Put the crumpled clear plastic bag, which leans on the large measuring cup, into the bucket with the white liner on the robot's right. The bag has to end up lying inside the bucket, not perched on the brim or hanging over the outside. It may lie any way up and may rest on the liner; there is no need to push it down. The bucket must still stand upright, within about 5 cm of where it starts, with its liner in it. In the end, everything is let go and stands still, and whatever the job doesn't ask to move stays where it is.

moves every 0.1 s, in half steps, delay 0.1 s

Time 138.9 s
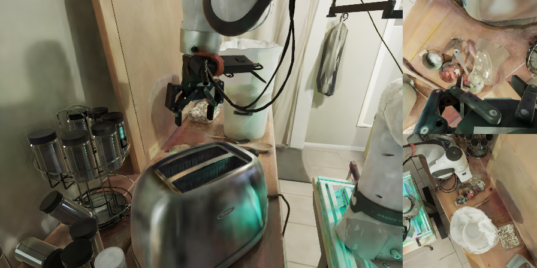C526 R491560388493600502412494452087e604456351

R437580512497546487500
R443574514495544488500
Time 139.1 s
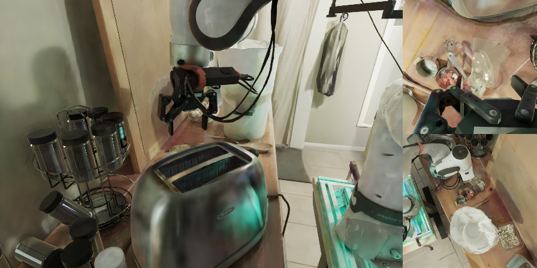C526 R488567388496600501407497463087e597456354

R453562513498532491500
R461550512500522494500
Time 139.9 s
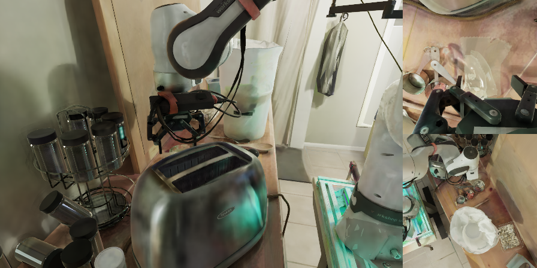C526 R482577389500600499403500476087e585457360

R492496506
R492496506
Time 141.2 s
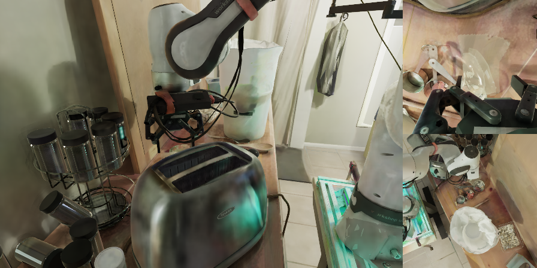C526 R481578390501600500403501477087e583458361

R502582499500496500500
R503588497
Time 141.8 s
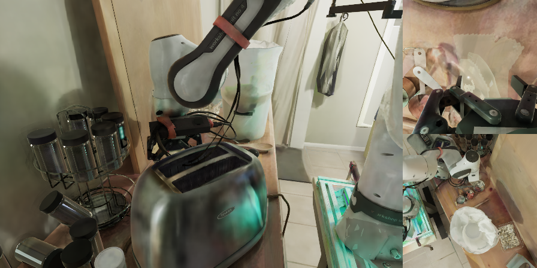C526 R480594390501600499403501475087e574461366

R506520500
R507510502501500502460
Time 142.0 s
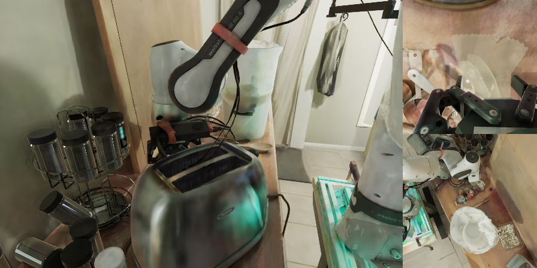C526 R480596390501600499403501475087e573461367

R507504502501500502460
R507502502501500502460
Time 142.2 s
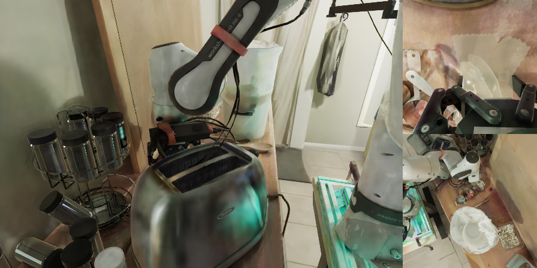C526 R480596390501600499403501475073e573461367

R507502502501500502460
R508502501501500502460
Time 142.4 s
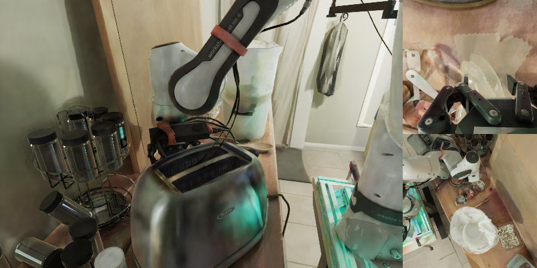C526 R480596390501600499403501475067e573461367

R508502501501500502460
R508502501501500502460
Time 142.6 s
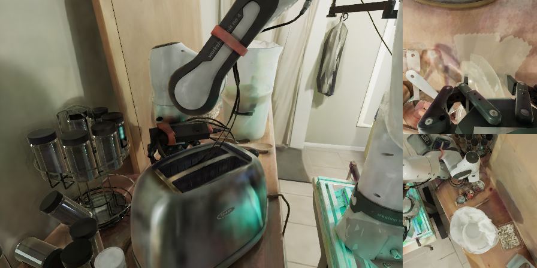C526 R480596390501600499403501475067e573461367

R508502501
R508502501
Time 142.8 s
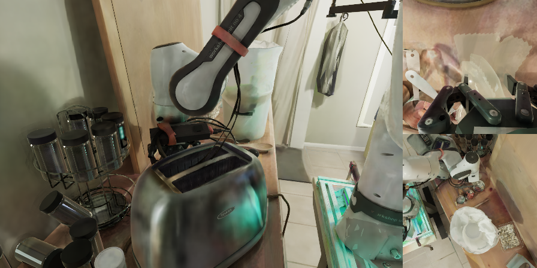C526 R480596390500600500403500475067e573461367

R508502501
R507502499
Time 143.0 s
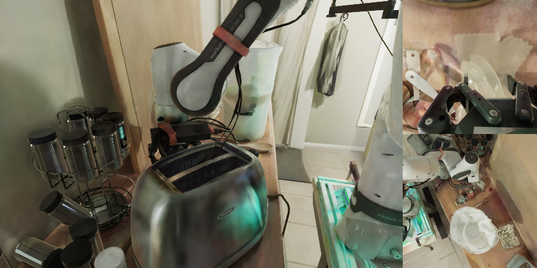C526 R480596390500600500403500475067e574461366

R507502499
R504502499
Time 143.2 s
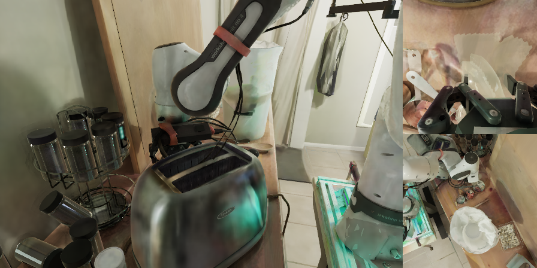C526 R480596390500600500403500475067e574461366

hold
hold
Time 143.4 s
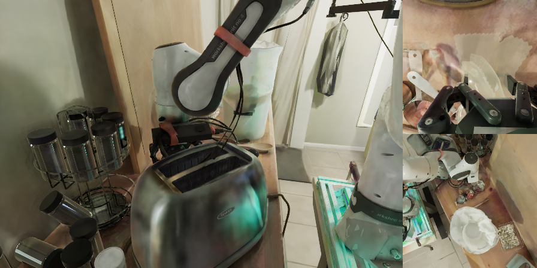C526 R481596390500600500403500475067e574461366

hold
R502484499
R502468499
R502430499
R500392500
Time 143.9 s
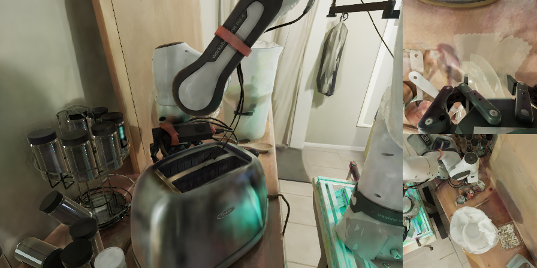C526 R481595390501600500403501475067e575460365

R497342503
R494308502
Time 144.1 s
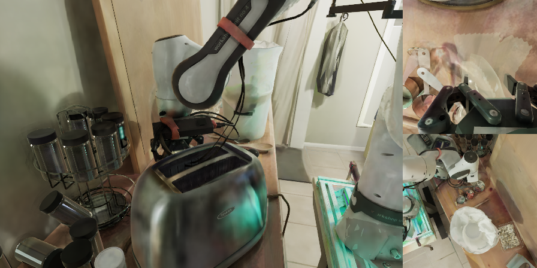C526 R482588391501600501403502476067e580459363

R498290504
R501286504
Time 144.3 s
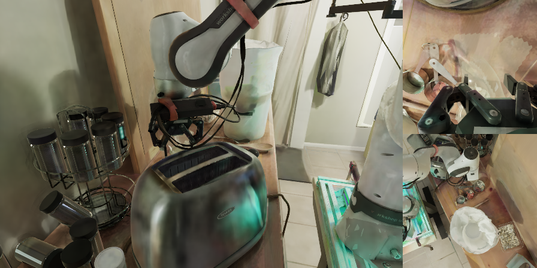C526 R482574392501600502403502477067e586457360

R509292511494496502490
R513298518494496502490
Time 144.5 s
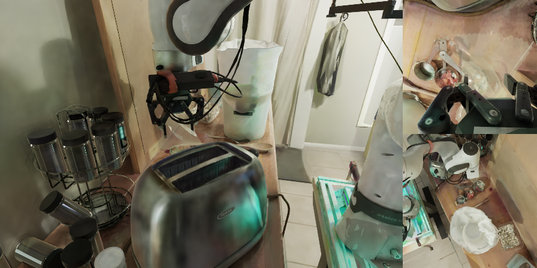C526 R484559393501600503403502477067e592456356

R521306532494496502490
R526312541494494502490
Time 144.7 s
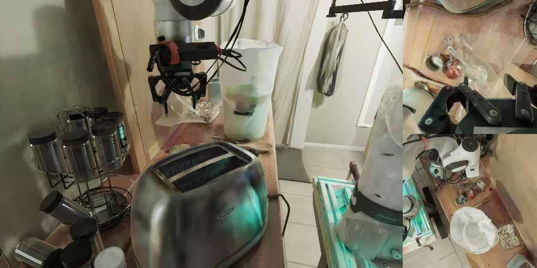C526 R486545396501600503403502478067e597455354

R541326557493494501490
R551336572493494501490
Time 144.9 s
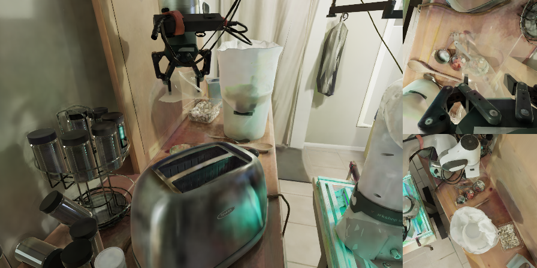C526 R490532400501600503403502478067e601455353

R564358595493494501490
R574374610494494502490
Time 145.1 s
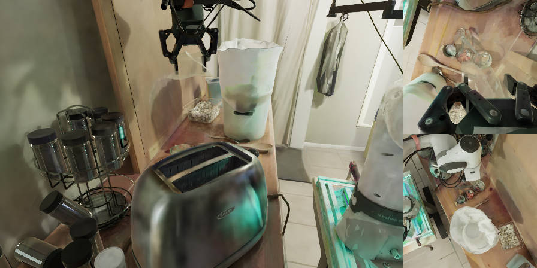C526 R495522407501600502403501478067e603455353

R585400622496494501490
R591418630497494500490
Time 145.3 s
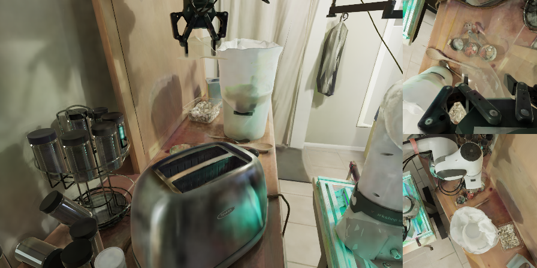C526 R502515416500600501402500478067e605455354

R595438634497494500490
R596452636497492500490
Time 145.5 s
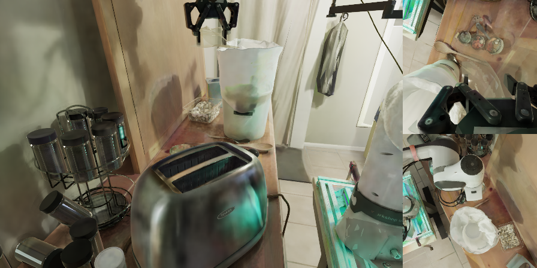C526 R510511427500600501402500479067e606455354

R598464637499492498490
R597474640499492498490
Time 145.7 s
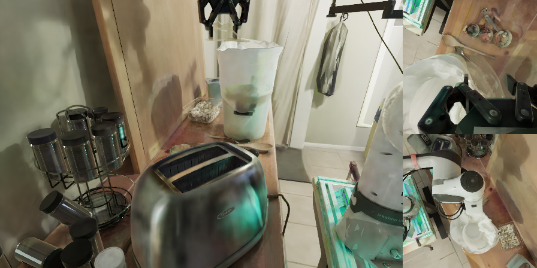C526 R519509438500600500402500478067e606455356

R585480632499492498490
R575486623499492498490
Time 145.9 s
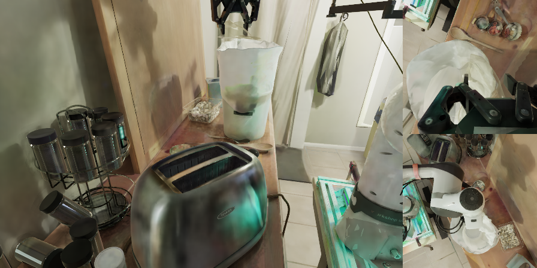C526 R528509448500600500402500478067e606455357

R558486603499492498490
R544486589500494500490
